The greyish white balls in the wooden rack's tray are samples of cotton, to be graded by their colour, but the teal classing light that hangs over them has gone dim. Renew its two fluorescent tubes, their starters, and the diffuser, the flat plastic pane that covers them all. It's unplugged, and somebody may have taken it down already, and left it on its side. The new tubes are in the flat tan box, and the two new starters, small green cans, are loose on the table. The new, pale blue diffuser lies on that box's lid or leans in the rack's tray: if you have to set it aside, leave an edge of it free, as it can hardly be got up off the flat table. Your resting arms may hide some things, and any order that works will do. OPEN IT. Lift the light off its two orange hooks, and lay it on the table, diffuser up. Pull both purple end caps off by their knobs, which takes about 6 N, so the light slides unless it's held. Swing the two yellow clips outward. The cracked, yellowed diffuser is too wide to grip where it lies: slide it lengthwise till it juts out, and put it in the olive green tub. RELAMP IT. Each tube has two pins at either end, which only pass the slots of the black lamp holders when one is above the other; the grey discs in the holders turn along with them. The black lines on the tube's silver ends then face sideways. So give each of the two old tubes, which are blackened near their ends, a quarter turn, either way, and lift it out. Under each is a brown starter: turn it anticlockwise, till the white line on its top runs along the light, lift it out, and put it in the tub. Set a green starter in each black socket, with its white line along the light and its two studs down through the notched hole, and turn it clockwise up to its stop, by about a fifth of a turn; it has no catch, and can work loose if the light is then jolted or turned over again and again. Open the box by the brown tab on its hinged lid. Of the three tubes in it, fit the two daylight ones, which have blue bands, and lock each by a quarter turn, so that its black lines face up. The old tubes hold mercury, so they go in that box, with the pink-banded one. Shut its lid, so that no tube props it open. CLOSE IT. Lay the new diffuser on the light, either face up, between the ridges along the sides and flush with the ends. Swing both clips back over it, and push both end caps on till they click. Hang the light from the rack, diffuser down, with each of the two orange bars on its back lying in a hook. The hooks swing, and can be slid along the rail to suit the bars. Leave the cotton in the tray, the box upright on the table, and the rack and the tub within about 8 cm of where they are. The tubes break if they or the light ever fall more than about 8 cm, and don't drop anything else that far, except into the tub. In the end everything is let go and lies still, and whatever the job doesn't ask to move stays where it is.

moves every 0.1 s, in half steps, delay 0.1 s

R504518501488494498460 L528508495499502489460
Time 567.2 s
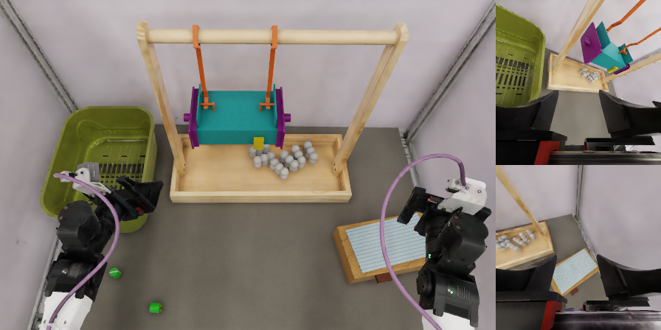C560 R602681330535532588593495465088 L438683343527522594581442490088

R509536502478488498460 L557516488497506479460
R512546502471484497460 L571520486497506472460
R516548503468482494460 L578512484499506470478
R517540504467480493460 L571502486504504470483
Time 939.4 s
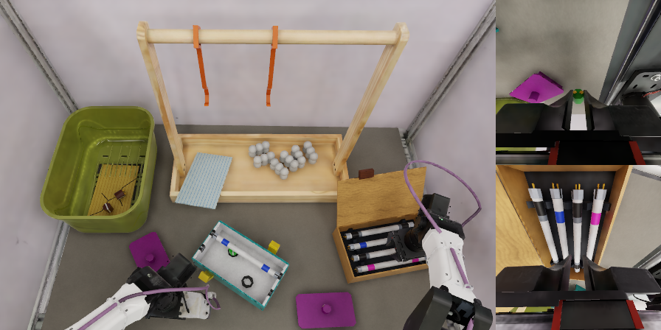C560 R600744323515598515519512402025 L441751286499600500493500400023

L501494498
L502494501
L503496503
L502496501
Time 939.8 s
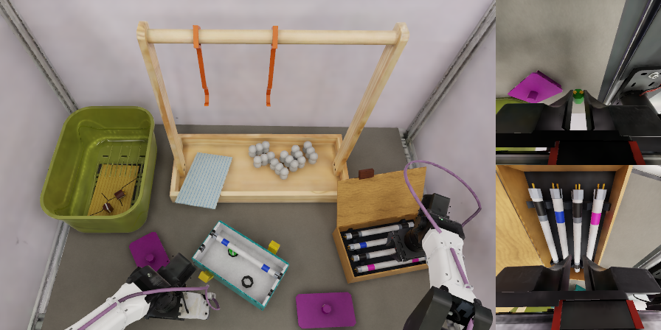C560 R600744323515598515519512402025 L440751285498600499493499400023

hold
hold
hold
hold
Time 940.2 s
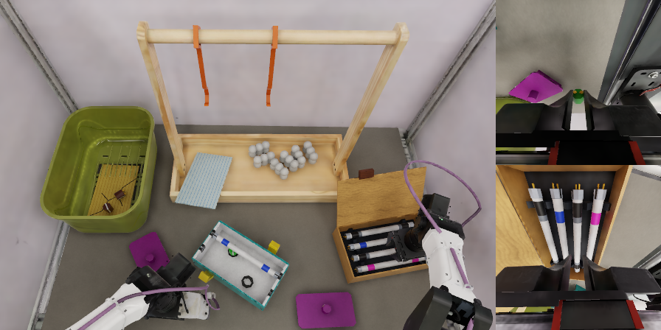C560 R600744323515598515519512402025 L440750285499600499493499400023

hold
R484478492500496500500 L510490498489490494490
R467454483501494498500 L518478494477478486490
R450440485508488494500 L526466500467468480490
R441430493517484488500 L530464501458460478490
R433440496523480485500 L533464498454458477490
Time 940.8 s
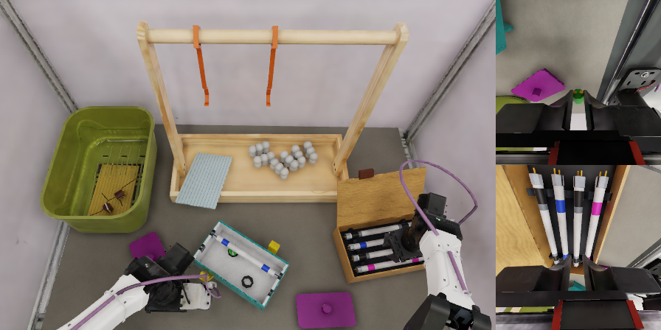C560 R595740322515597517523514404025 L443746288504600494501494400023

R430462491521480484500 L537464497454456477490
R428480484516480484500 L538462498454454474490
R428484490517480483500 L540462499454454474490
R433480496520482483500 L540462502452452473490
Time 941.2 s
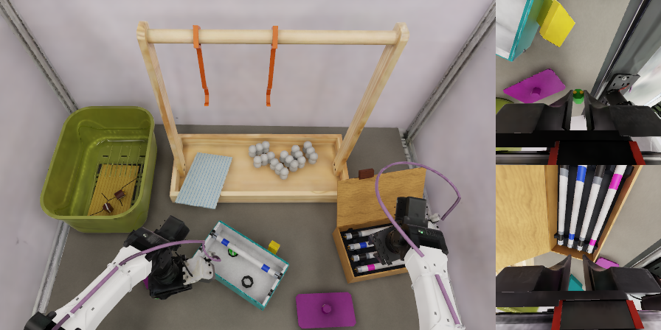C560 R582732320517594529538521410025 L447740293517597481520478405023

R433478496523482482500 L544462503453452472490
R434476498525482482513 L545462506453452472490
R436476499525482482513 L546462507452452470490
R436476502525482482511 L546462510452452470490
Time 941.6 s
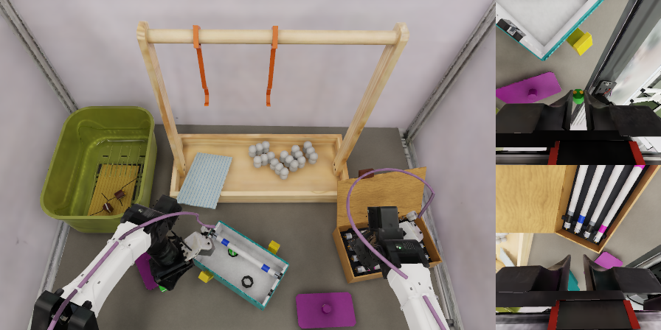C560 R567729318517589542554527420037 L452734299534589470538458417023

R437476504527484483500 L548462511452450470490
R435476503527484483500 L548462514452450470490
R435476503528484482500 L550460515453450469490
R435472506530484483500 L549462520454450467490
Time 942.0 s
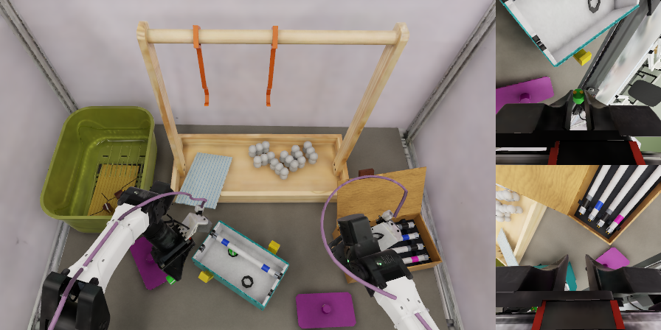C560 R556726316516584552566530431038 L456730303548581466547443433023

R434472508530484483500 L549462522454450467490
R434472508528484485500 L549462525454450467490
R433470509530484486500 L548462530454450467490
R430468509530482486500 L548462532456450466490
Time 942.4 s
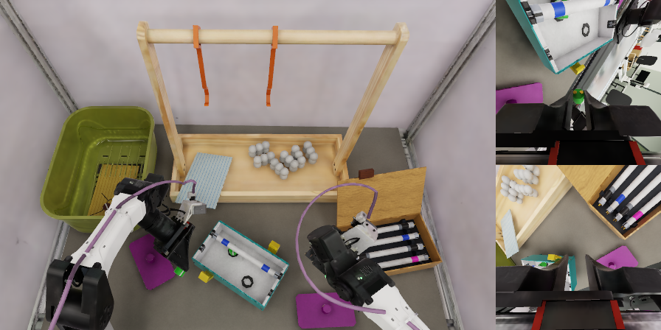C560 R543723314512577563578532445038 L461726308564569466553429453023

R427466512531482487500 L547462537456450466490
R423462514531480487500 L548464542458450465490
R421454517533480488500 L547464550461450465490
R417448519535480490500 L545468556464452462490
